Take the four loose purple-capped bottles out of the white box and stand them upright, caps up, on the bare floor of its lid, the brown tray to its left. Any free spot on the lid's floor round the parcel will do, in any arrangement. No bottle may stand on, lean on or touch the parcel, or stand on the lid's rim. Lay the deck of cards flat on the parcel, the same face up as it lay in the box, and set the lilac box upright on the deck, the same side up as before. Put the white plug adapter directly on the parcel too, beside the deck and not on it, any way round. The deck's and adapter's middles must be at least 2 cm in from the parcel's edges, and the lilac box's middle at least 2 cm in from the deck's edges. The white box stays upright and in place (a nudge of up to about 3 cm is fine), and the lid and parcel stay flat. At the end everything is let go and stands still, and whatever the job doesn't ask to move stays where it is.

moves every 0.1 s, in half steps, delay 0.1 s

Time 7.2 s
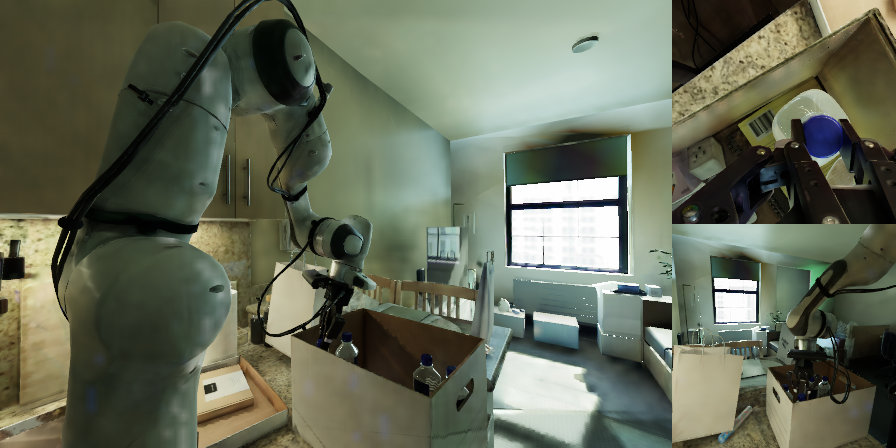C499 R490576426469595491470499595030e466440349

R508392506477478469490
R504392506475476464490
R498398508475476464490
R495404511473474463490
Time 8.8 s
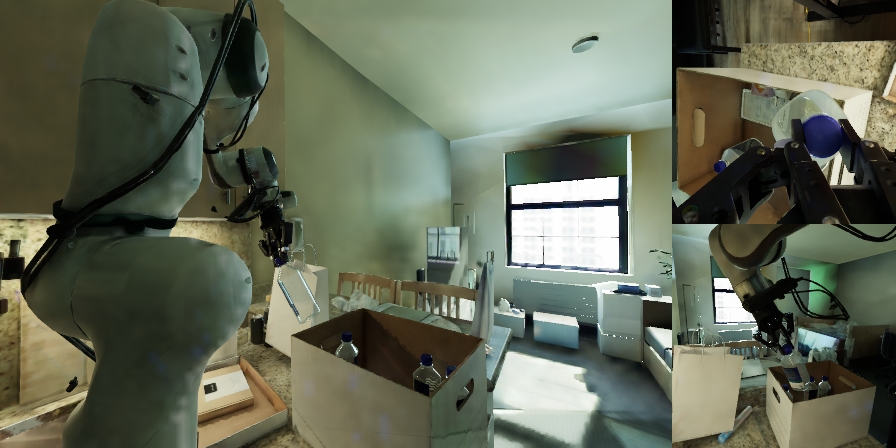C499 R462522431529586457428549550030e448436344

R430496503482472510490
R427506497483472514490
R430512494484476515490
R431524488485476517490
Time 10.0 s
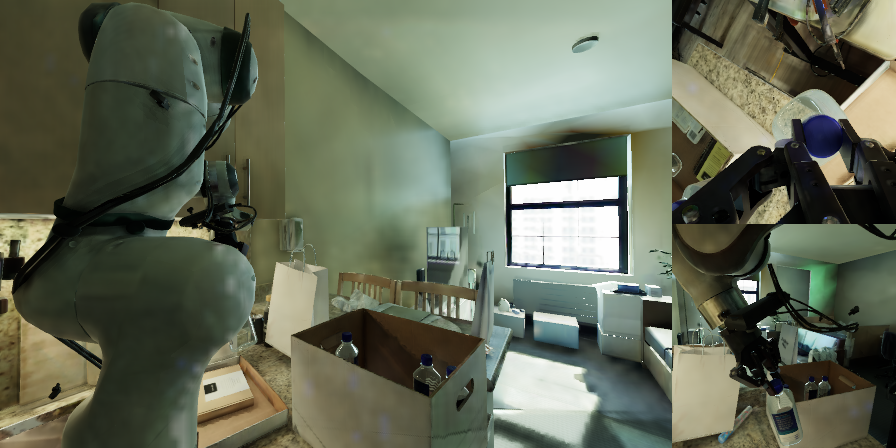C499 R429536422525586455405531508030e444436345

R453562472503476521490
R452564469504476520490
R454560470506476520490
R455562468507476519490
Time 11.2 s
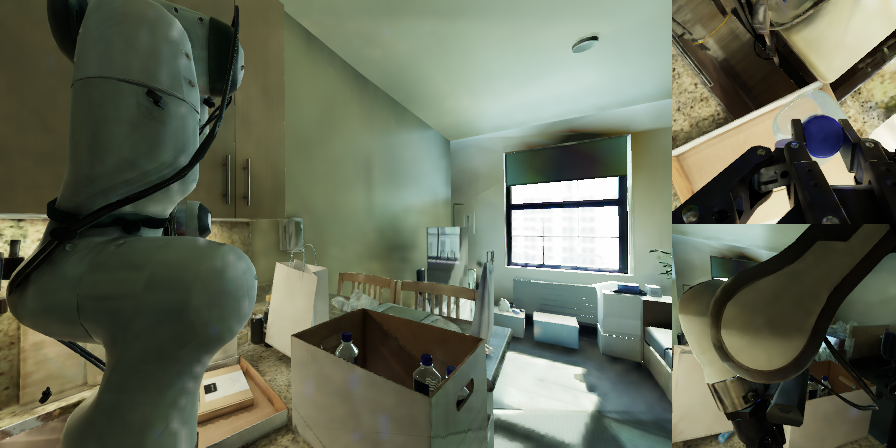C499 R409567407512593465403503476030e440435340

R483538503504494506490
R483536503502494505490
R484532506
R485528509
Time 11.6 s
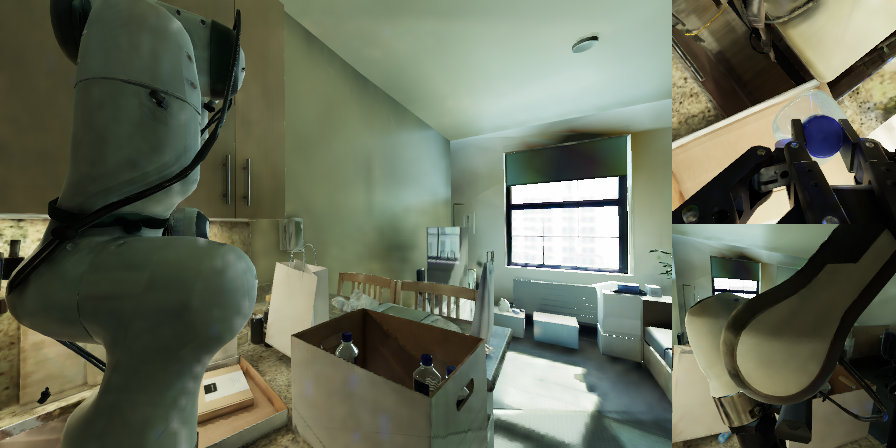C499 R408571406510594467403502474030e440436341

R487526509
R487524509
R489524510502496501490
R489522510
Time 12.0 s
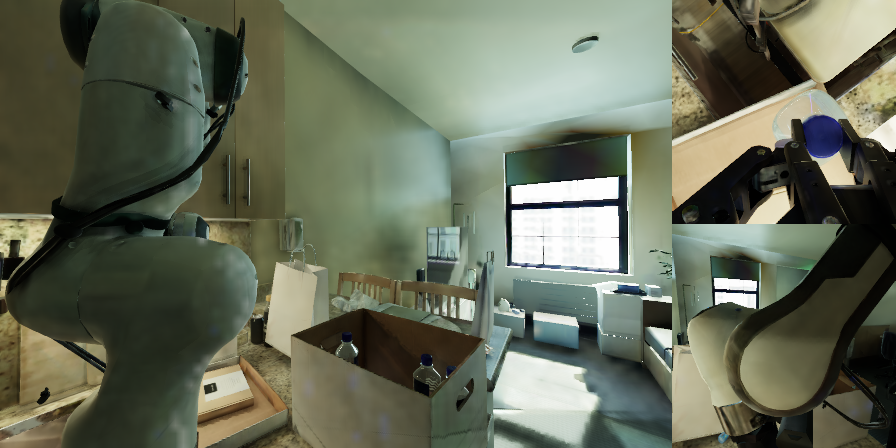C499 R407575405509594466404500474030e441436343

R491518511
R492512512
R491508514
R491506514
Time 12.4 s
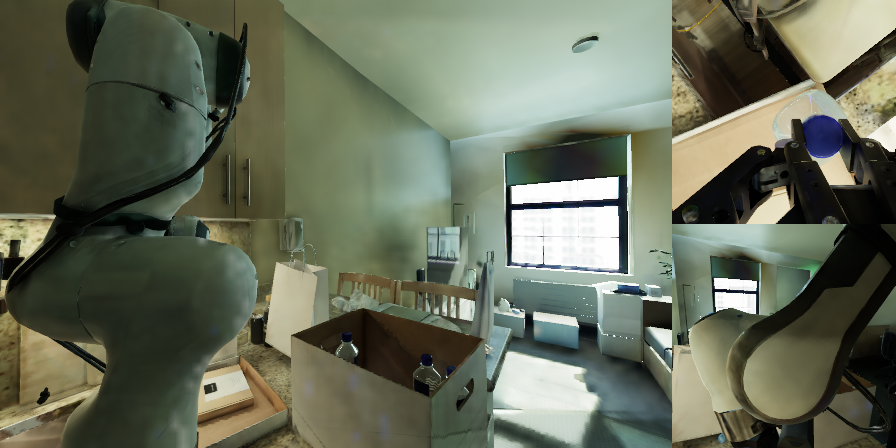C499 R406577405509594466404499473030e441437345

R491504514
R491504514
R492504512
R491502509
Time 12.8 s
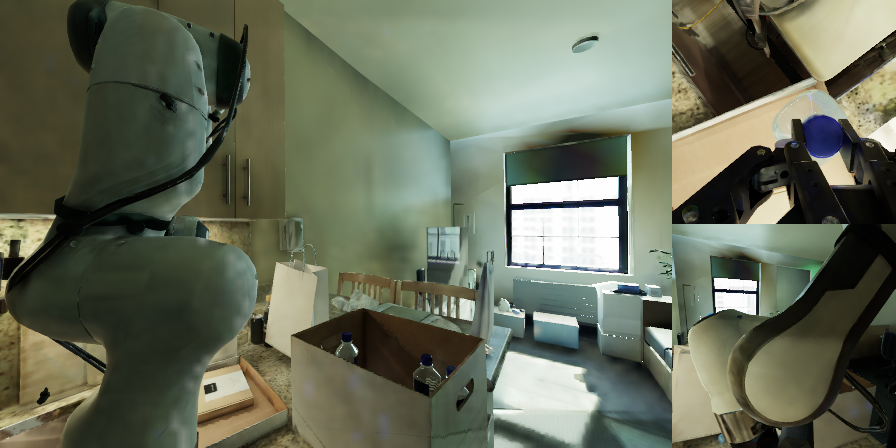C499 R406577406509594467404500472030e441437345

R494500508
R495500506
hold
hold
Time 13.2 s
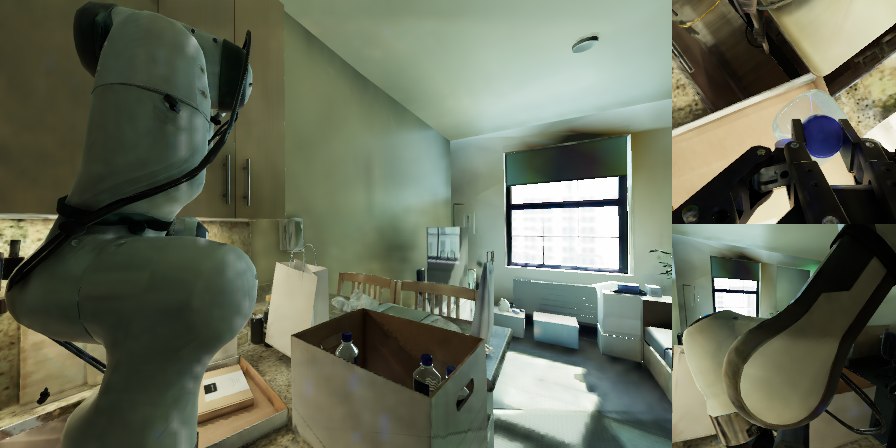C499 R405578407509594468404500472030e441437347

hold
R503498497
R503498497
R503498497
R503498497
R503498497
R503498497
R503498497
R503498497
R503498497
R503498497
R503498499
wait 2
R503510499
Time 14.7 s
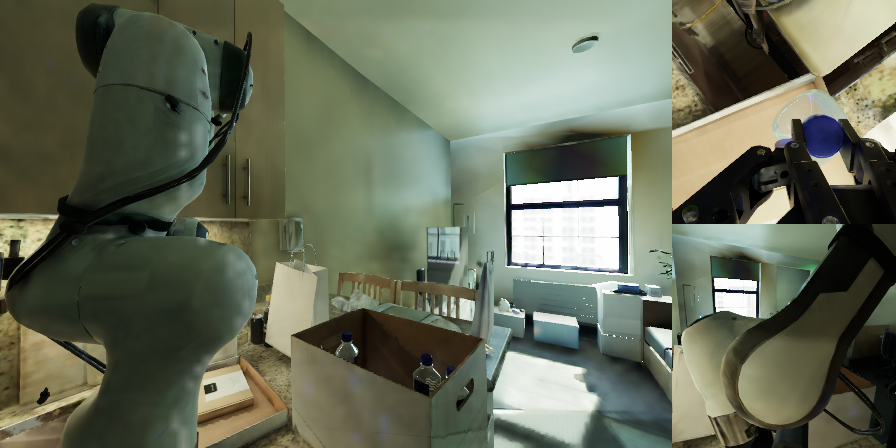C499 R405578407509594467404500472030e441437347

R503520499
R503536499
R501550498
R497548501
R494552504
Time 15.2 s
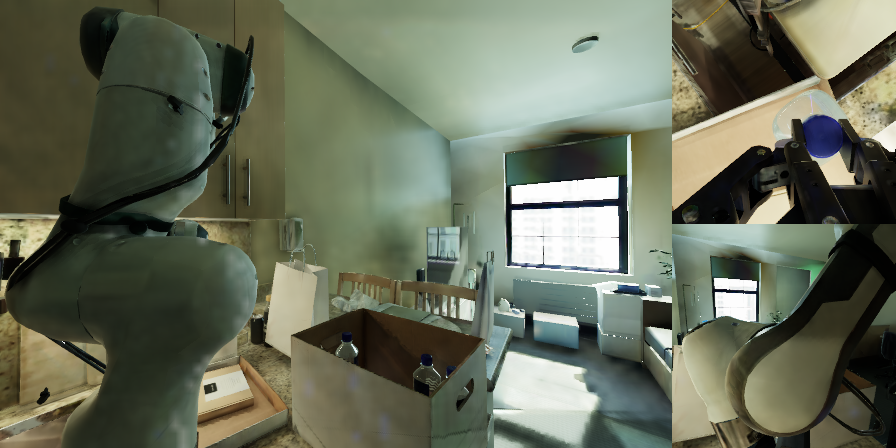C499 R406580406511594467404502471030e442438349

R495550506
R495548506
R493544506
R491540505
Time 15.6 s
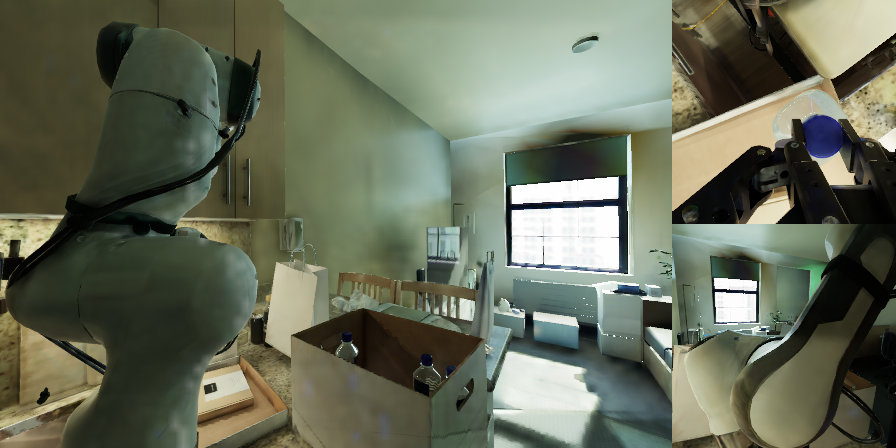C499 R407585406511594467404501472030e443440353

R491534505
R491532505
R491532505
R491530505
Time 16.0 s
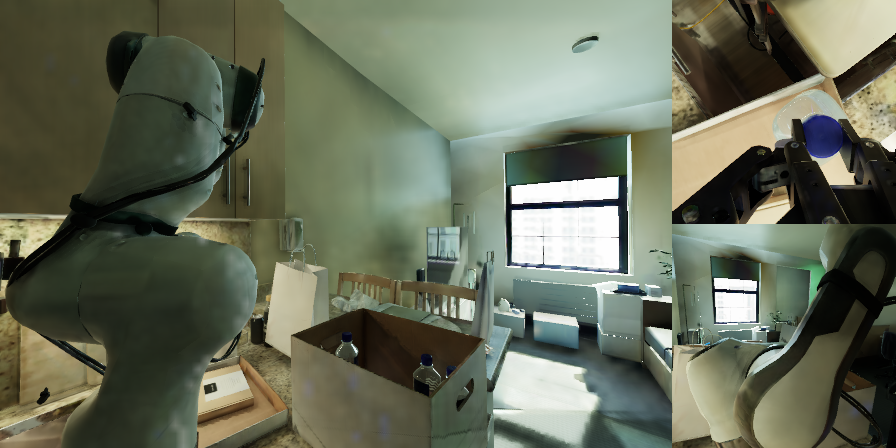C499 R407588406511594466404501472030e444441356

R491526505
R491524505
R489520504
R489518504
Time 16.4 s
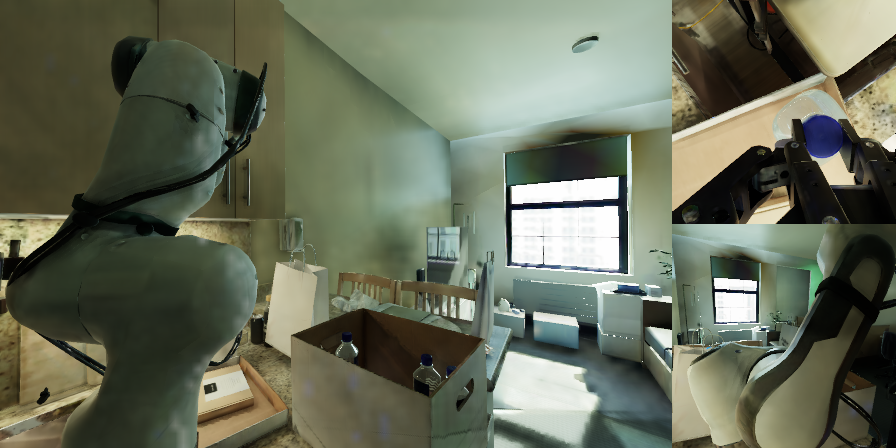C499 R407590406511594466404501472030e444442357

R489518504
R491516505
R492514503
R495510502
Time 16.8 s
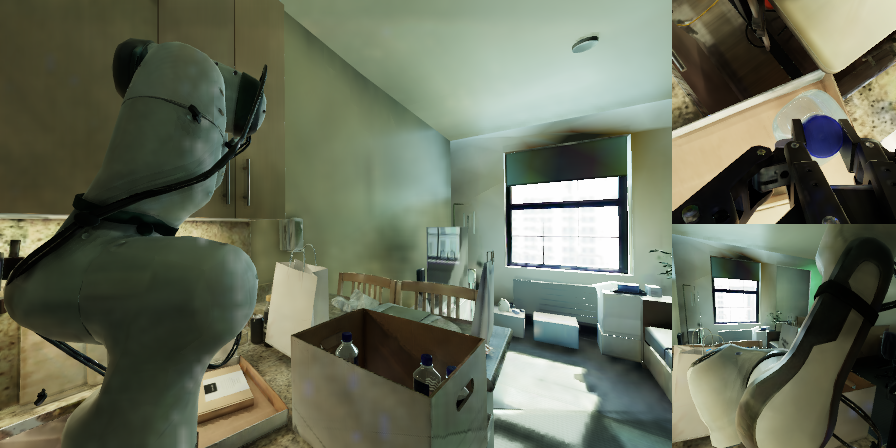C499 R406591406510594467404500472030e444442358

R497506501
hold
hold
hold
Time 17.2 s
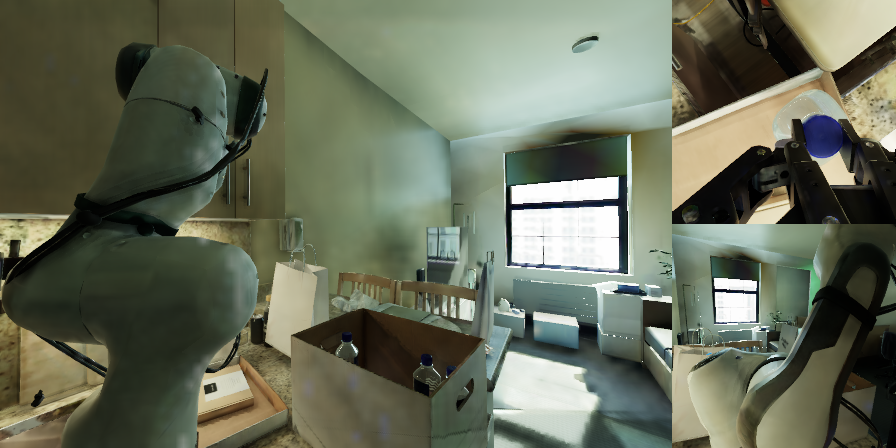C499 R406592406509594467404500472030e444443359

hold
R502498501500498500518
R502498501500498500518
R500498500500498500518
R500498500500498500511
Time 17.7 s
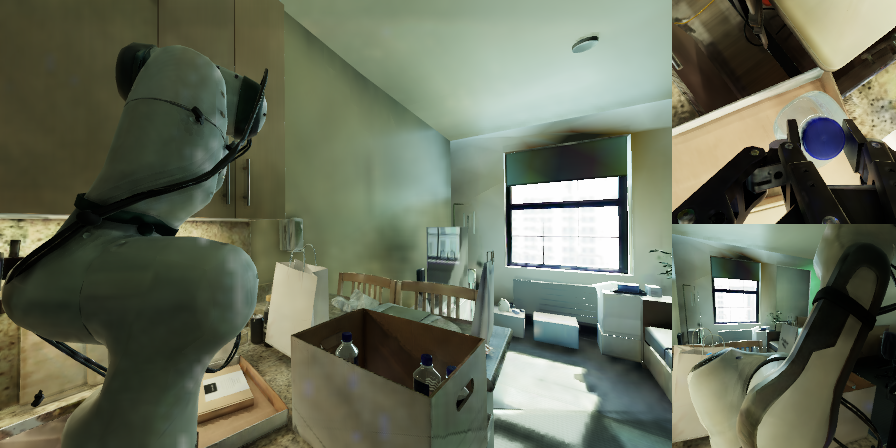C499 R406592406510594467404500472041e444443359

hold
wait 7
R502482501
R504466502
R515444507
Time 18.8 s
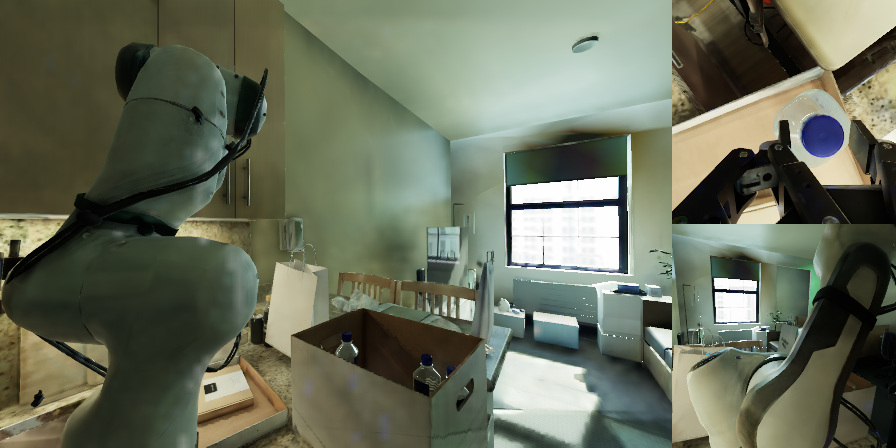C499 R406592407510594468404500471048e444442358

R524428509499498502500
R546428519499496502500
R564436527498494504500
R563452525497494503500
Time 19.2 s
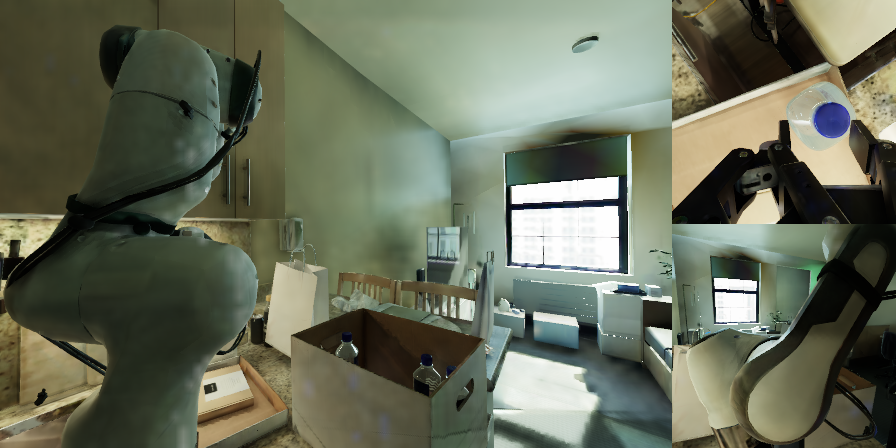C499 R409584410511595470405501469048e443440353

R569464527496492505500
R572472531496492505500
R576476535497490505500
R583474540497490505500
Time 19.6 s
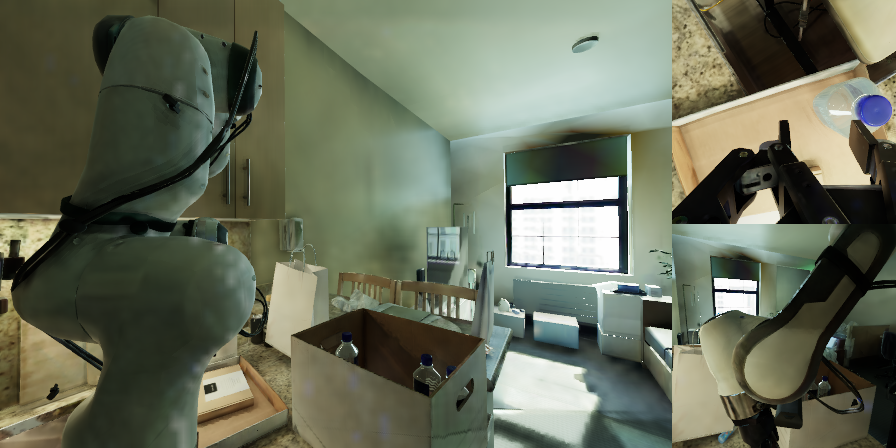C499 R418579415511595471406500465048e444438349

R586472542499488506500
R585470539500488504500
R585468539500488504500
R586468537500488504500
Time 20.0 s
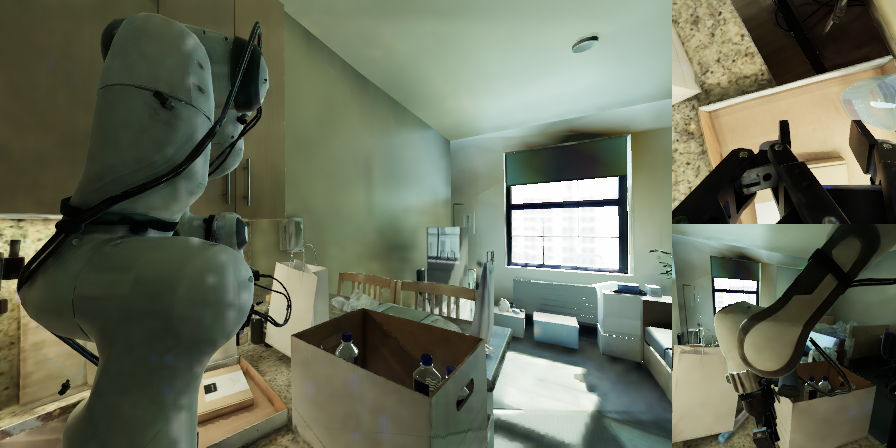C499 R430575422510596472408498460048e447438349

R584468537500488504500
R587468536502488505500
R587466536502486505500
R586466533502486505500
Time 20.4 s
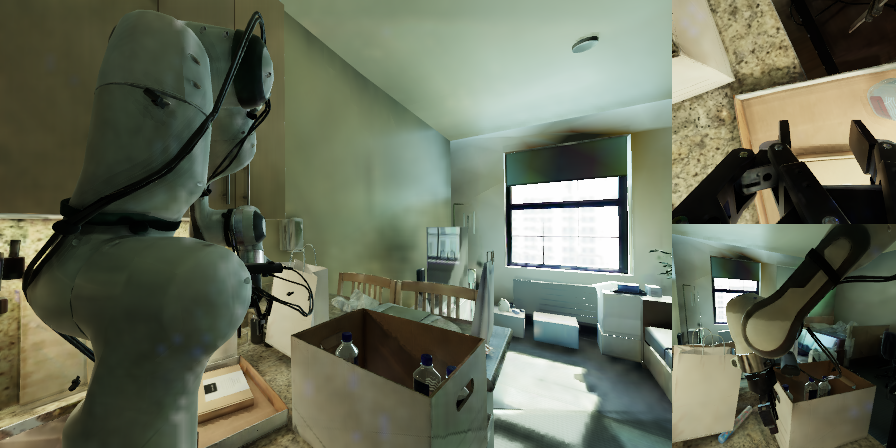C499 R443570430509597476411497454048e450437348

R587468531502486505500
R587470531504486506500
R588472529504486506500
R590474530506486507500
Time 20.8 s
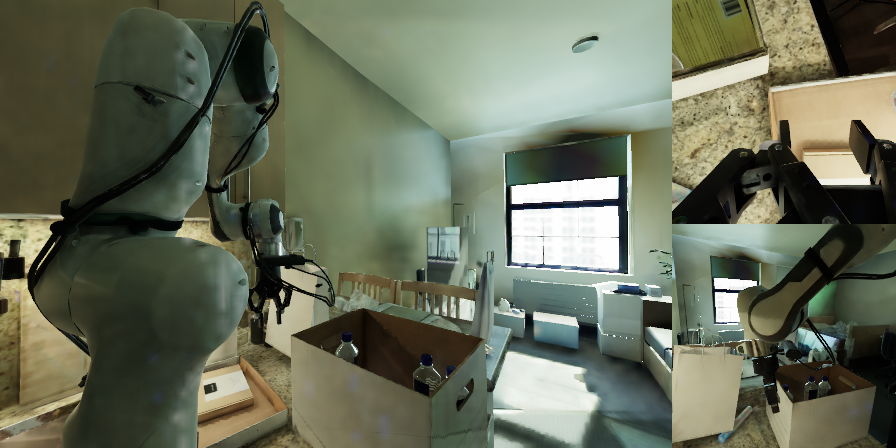C499 R456566436508598480415496447048e452437347

R590476528506486507500
R590478530507488508500
R590484530509488509500
R590490530509488509500
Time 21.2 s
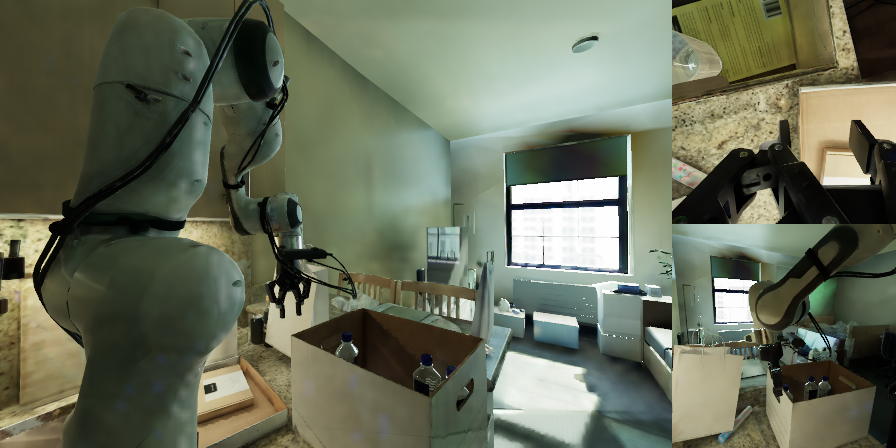C499 R470561441507598484419496441048e454437347

R588496529511488509500
R589502532510488511500
R589508532512488512500
R588512534512488512500
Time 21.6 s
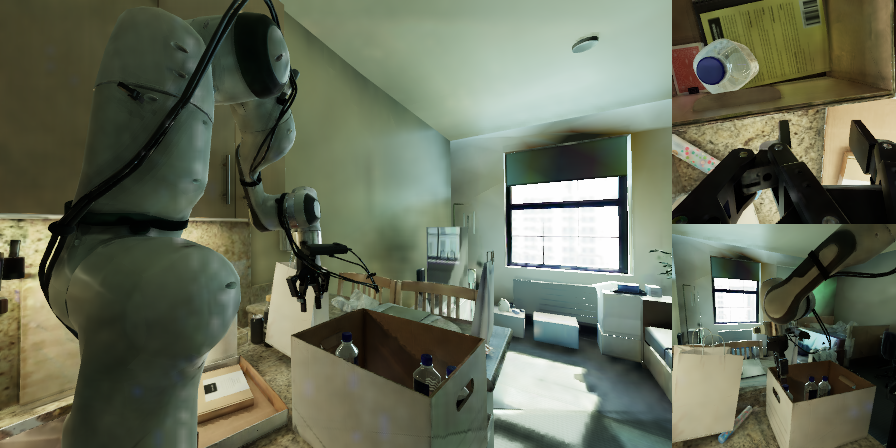C499 R484558444507599489423498436048e457437346

R588518534512488512500
R587522536512488512500
R581524535512490512500
R559524529508492510500
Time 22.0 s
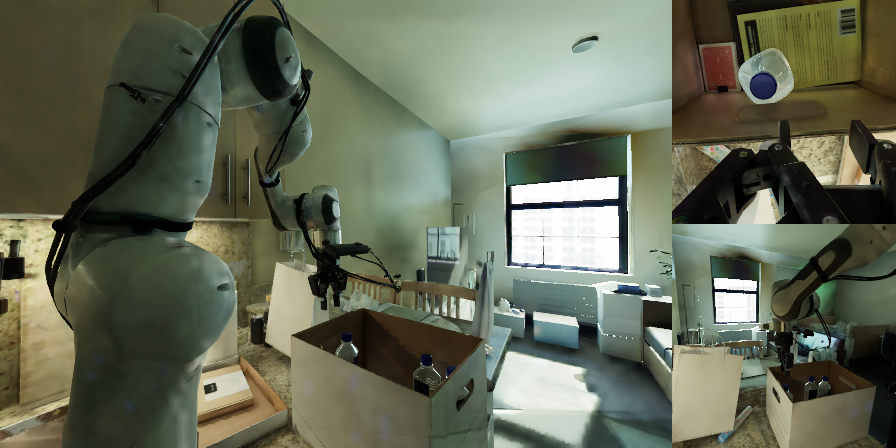C499 R498558447505600495428500431048e461439348

R542536524507496510500
R528544521505496509500
R520550518505498509500
R519548515505498509500
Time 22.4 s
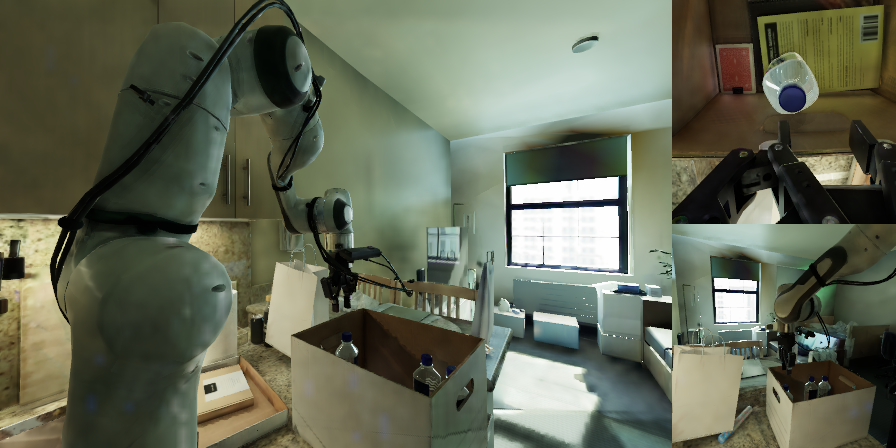C499 R504561450503600497430501428048e465440350

R518544513505500509500
R518538513504500506500
R516534512504500506500
R515532511504500506500
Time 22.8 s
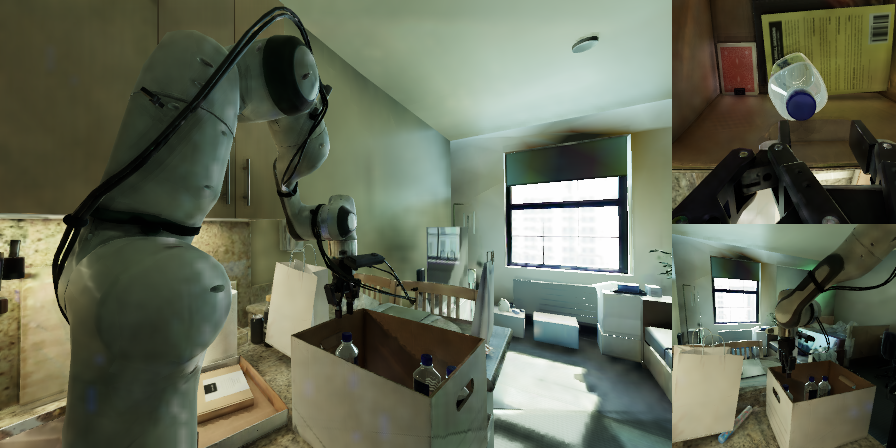C499 R506565450502600498431500428048e468442353

R516532509504500506500
R516530509504500506500
R514526509
R510520507
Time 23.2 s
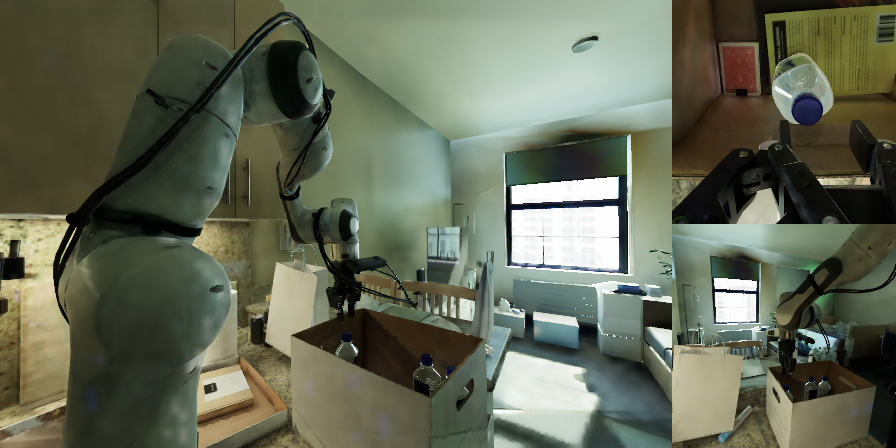C499 R507567451502600499432501427048e469443354

R507518508
R506516507
R506514507
R503510503
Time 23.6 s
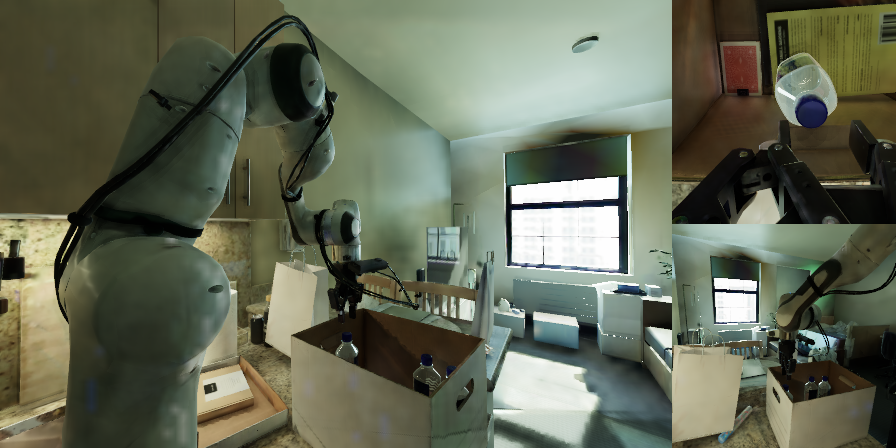C499 R508568451501600500432500427048e470443354

R501506503
hold
R497498501
R496496500
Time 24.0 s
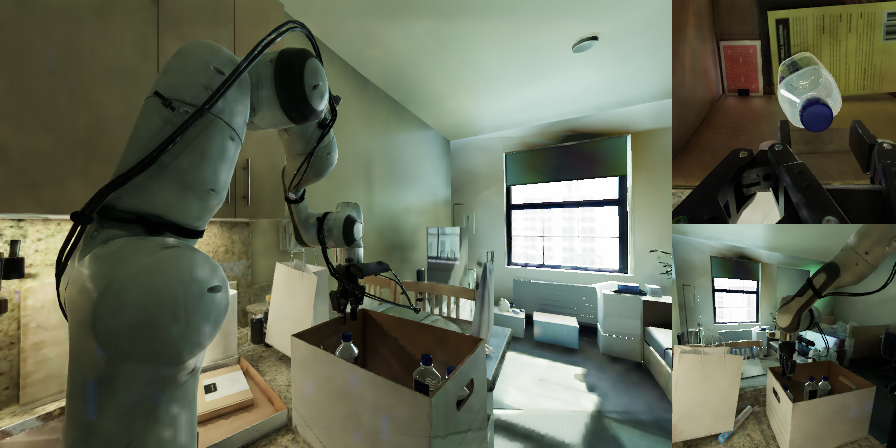C499 R509570452499600500431500427048e471444355

R496498500
R496498498
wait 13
R496514498
R493530497
R492554498
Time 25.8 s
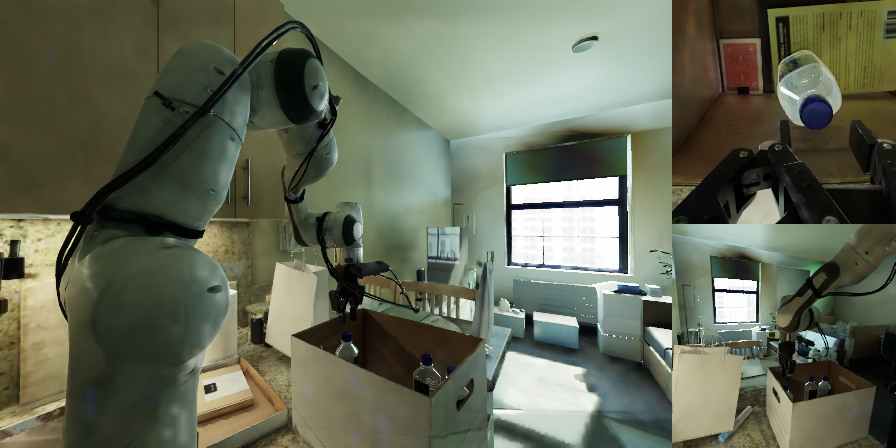C499 R508570452499600500431500427048e471444355

R495574502
R497572507
R500564509
R504542511
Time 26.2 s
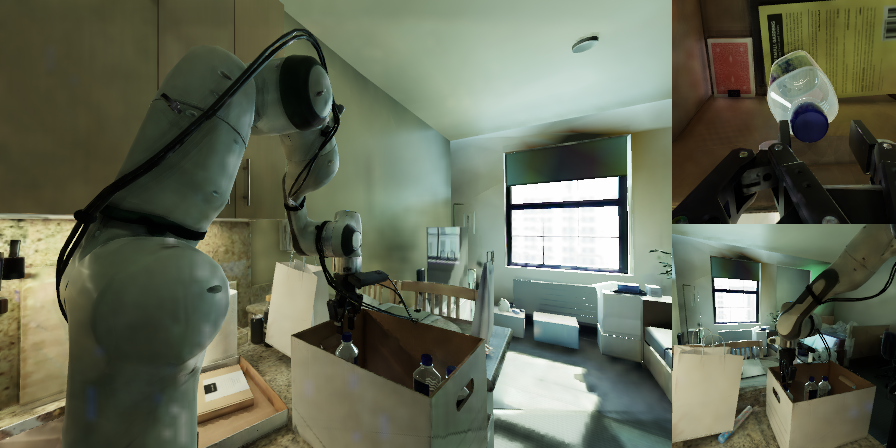C499 R507577451498600500432499427048e473446357

R507526510
R508514510498502495500
R509510509498502495500
R508510510
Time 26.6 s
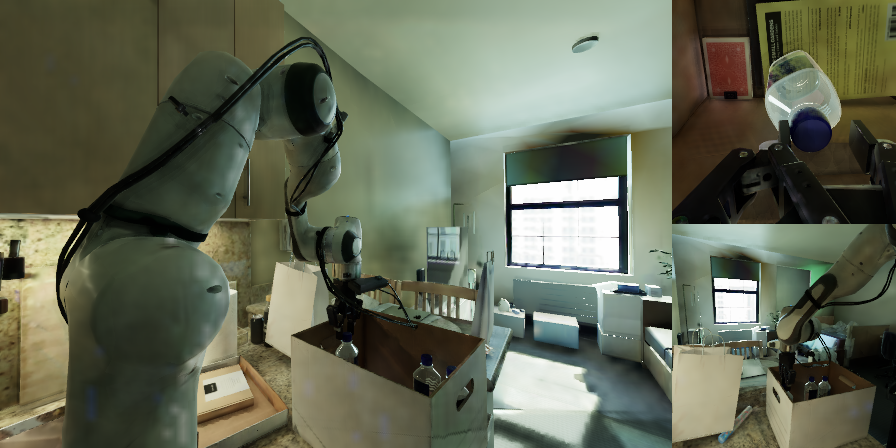C499 R506580451497600500432498427048e474447359

R508510510
R507510510500502496460
R505510509499500497460
R503508508501500498460
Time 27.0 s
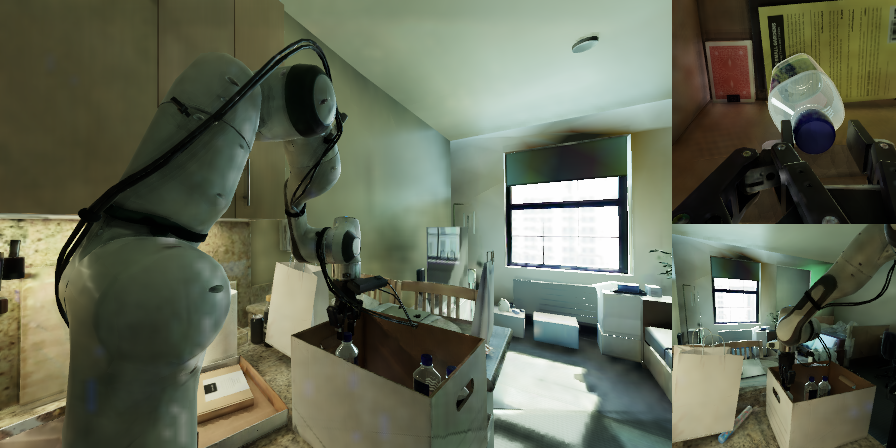C499 R507581451499600500431499428039e474448359

R504504506500500500466
R501502503500500500470
R500502500500500500470
R501502498500500500470
